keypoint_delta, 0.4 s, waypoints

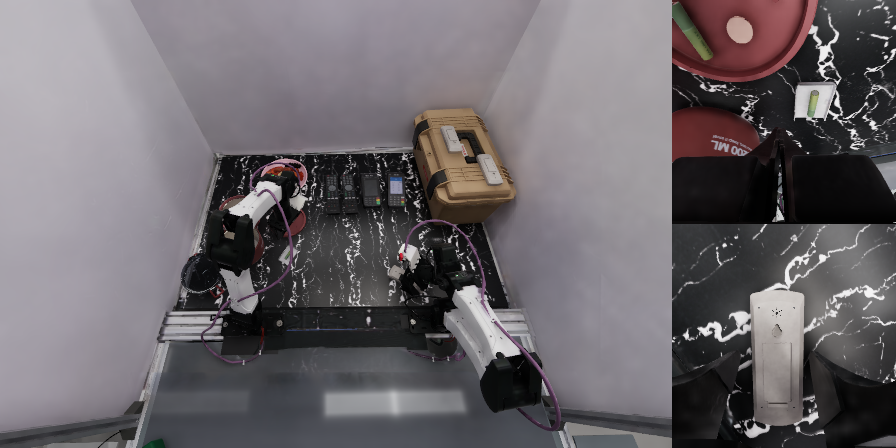R 242 929 324, -58 74 35, 52 0 85, 68. L -200 882 468, -2 100 -4, 86 0 -51, 0. Camera 952, 0 86 50, 100 0 0

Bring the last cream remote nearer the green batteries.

R502501501534501555467501446 L500500500
